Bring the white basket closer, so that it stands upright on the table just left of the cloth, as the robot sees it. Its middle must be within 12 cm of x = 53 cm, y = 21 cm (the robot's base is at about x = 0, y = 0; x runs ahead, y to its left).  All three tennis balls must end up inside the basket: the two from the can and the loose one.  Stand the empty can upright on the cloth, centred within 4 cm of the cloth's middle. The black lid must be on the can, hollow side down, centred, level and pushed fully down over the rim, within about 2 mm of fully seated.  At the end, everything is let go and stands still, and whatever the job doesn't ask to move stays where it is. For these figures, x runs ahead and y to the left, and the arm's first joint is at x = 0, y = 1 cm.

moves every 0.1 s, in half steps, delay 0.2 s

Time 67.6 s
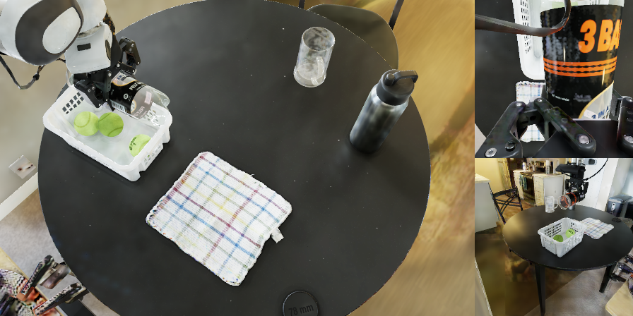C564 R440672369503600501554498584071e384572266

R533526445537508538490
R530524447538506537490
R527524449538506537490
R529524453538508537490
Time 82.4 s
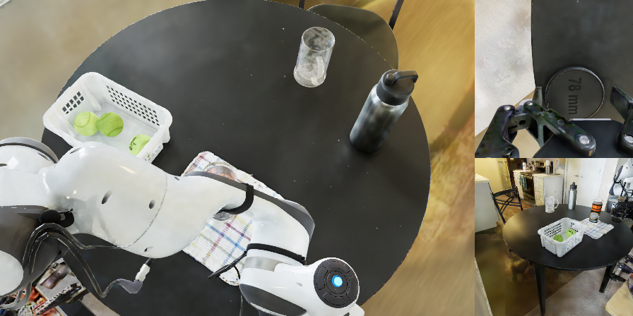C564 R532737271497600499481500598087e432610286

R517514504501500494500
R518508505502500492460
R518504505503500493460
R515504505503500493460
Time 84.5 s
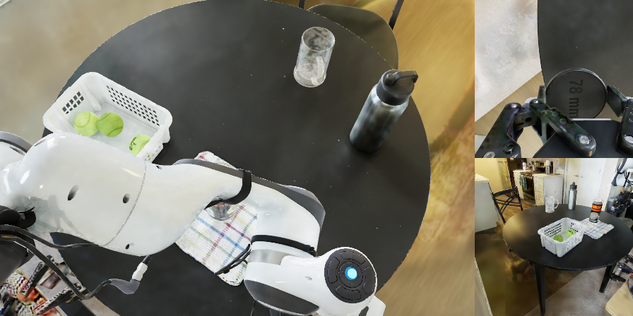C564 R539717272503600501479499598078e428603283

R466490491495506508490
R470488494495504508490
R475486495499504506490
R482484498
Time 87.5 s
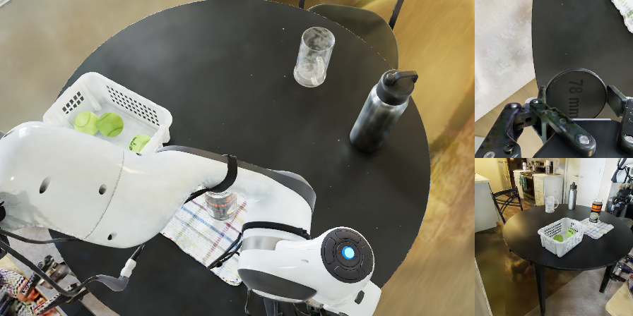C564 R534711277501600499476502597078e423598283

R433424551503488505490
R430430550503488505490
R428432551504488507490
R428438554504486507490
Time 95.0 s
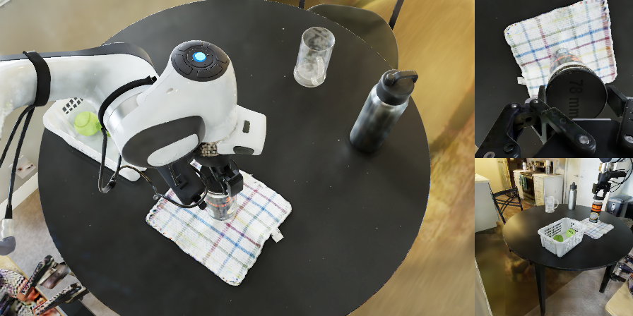C564 R488681327501600500439500579078e393574265

R502518503
R502520503
R503524505
R503522505
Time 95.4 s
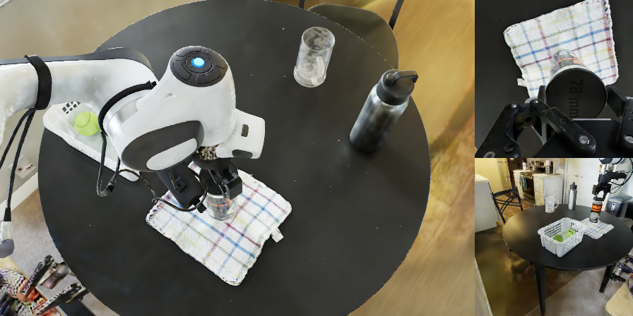C564 R488683327501600500439501579078e393574265

R504526507
R503528508
R503528508
R502532506
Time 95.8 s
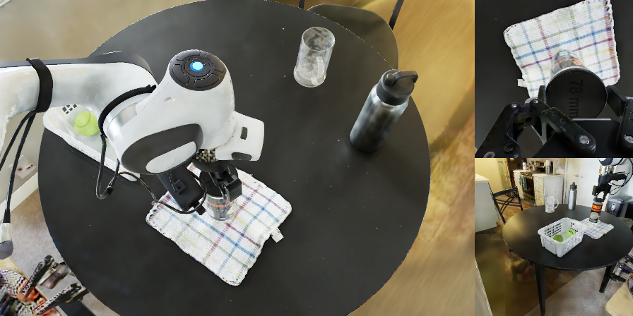C564 R488684326501600500439501579078e393574266

R502534506
R502532506
R503532505
R503532505
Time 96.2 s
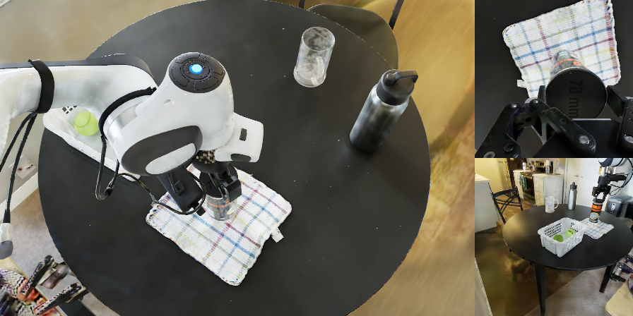C564 R488685327502600500439501580078e393574266

R502530503
R502530503
R502530503
R502530503
R502530503
R502530503
R501516502
R501500502
R501500502499498503514
R503502501499498503510
R502502499499498503510
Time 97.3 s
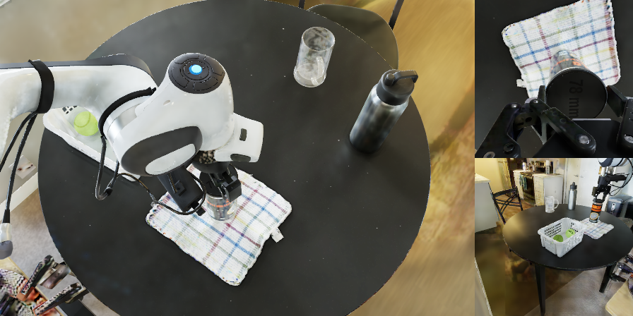C564 R488685327502600500439501580078e393574266

R502502499499498503505
hold
hold
hold
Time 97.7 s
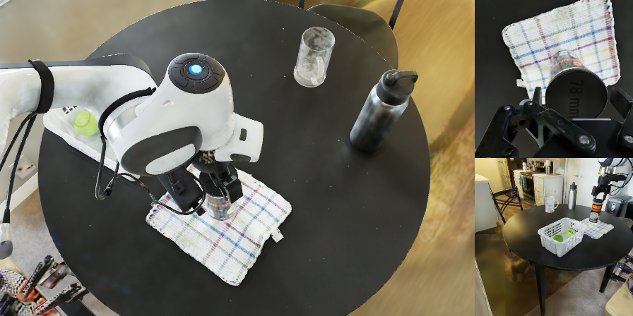C564 R488685327502600500439501580087e393574266

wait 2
R501502504
R502500506
R502476506
R505454504
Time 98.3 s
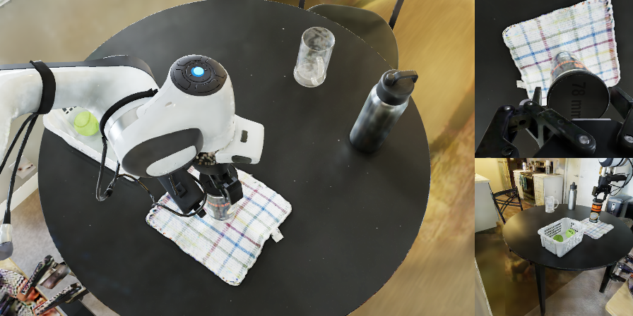C564 R488686326501600500439500579087e393574266

R495428510502500503500
R484410513504500507500
R470400520509502511500
R460400523511502514500
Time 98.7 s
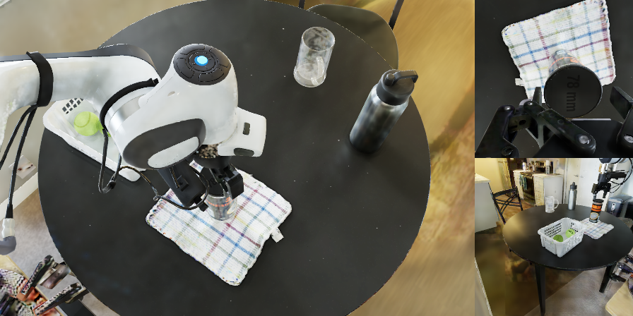C564 R487679328498600501438498578087e393574265

R453404526513504516500
R450408530514504517500
R455422527511506514500
R461432525510506512500
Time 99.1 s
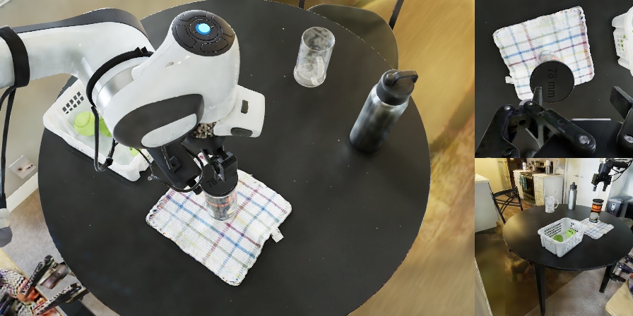C564 R482665332490599507437489577087e392572260

R475456514505506508500
R484476505503506505500
R493490500501508502500
R496496498500508500500
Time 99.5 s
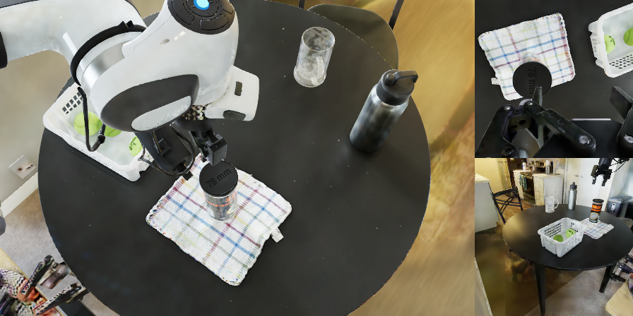C564 R478658336485598511438482576087e392572257

R496496498500508500500
R496496498500506500500
R496496498
R496496498
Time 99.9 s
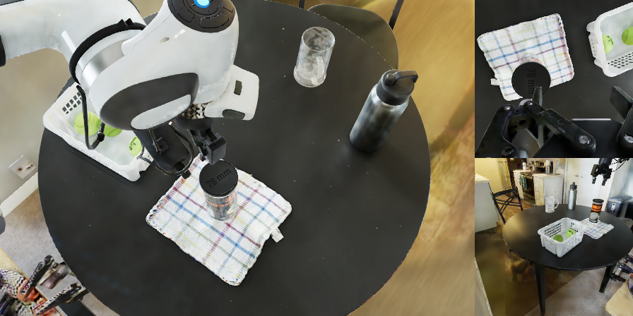C564 R477657336485598511439482577087e392572257

R496498498
R498502497
R497504495
R497506495
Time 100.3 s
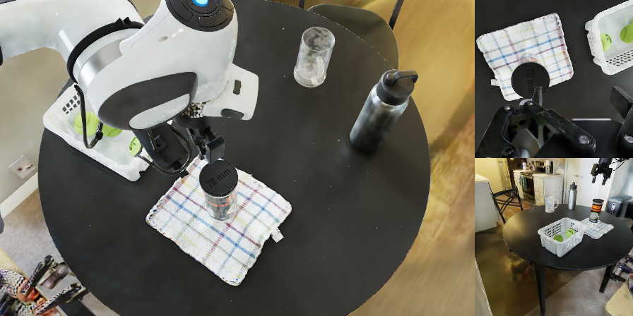C564 R477656336485598512440482578087e391572256

R499504496
hold
hold
hold
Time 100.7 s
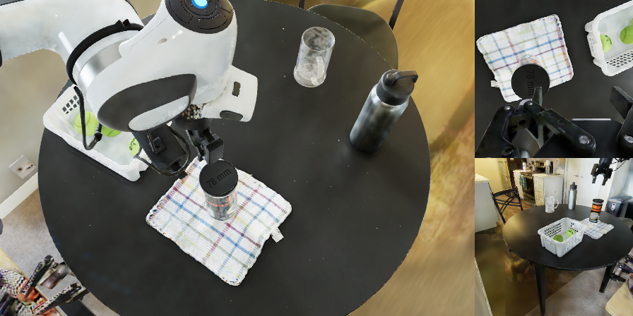C564 R477657335485598512440482578087e391571256

hold
hold
hold
hold
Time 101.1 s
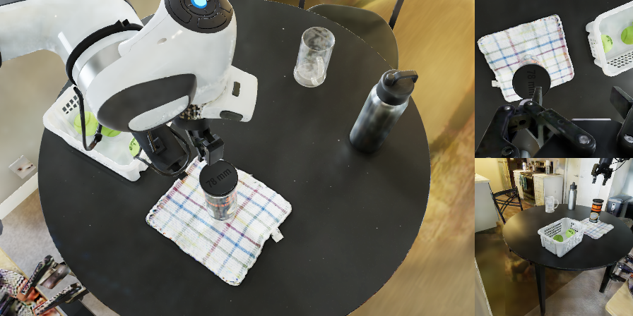C564 R477657335485598511440482578087e391571256

hold
hold
hold
hold
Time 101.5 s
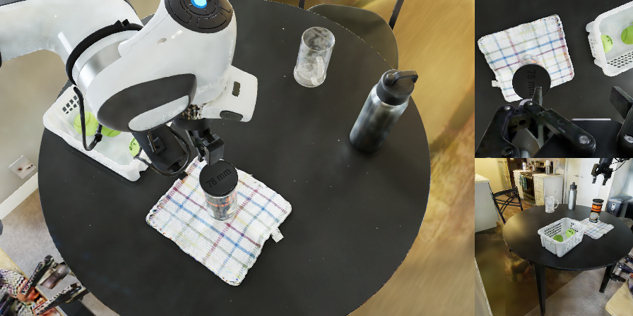C564 R477657335485598511440482578087e391571256

hold
hold
hold
hold
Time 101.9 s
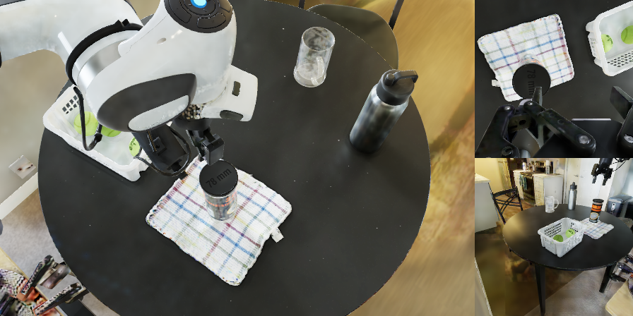C564 R477657335485598511440482578087e391571256

done
